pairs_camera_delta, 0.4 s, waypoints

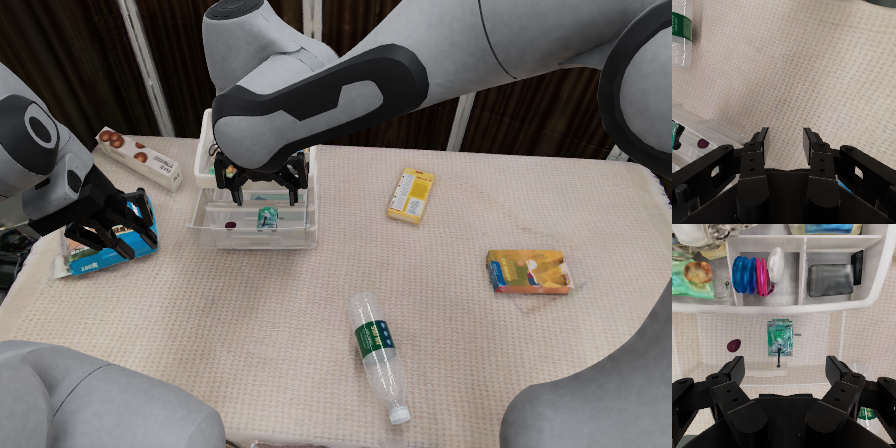R -117 -41 785, 0 63 78, 100 0 1, 80. L -323 32 758, 34 64 69, -90 43 4, 34. Camera 793, 0 -63 -77

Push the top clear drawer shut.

R: position x=+105 y=+25 z=-22 rotation rx=-0.6 ry=-2.9 rz=-3.4 grip=+4 | L: position x=+84 y=+6 z=+2 rotation rx=+0.3 ry=-0.2 rz=-0.1
